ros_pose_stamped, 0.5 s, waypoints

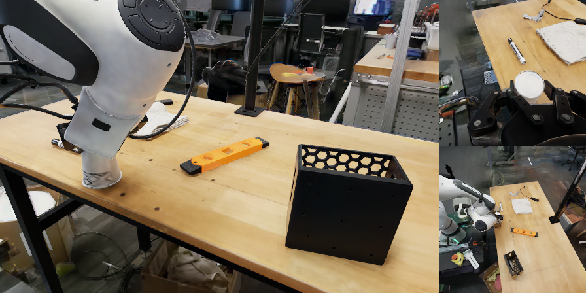R 388 68 80, 27 69 -67, 93 -36 0, 60. Camera 66 -368 327, 78 43 -45, 49 -87 3
pose: {position: {x: 0.3881, y: 0.0684, z: 0.0799}, orientation: {x: -0.753, y: -0.518, z: -0.335, w: 0.230}}
gripper: {position: 0.0604}

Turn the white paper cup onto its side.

pose: {position: {x: 0.3869, y: 0.0686, z: 0.0534}, orientation: {x: -0.753, y: -0.517, z: -0.336, w: 0.230}}
gripper: {position: 0.0609}
